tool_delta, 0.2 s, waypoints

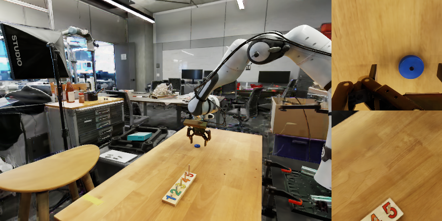R 206 436 1047, 2 100 1, -86 1 51, 84. Camera 453, 0 20 98, 100 0 0

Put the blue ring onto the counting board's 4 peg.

R500508504499502497499
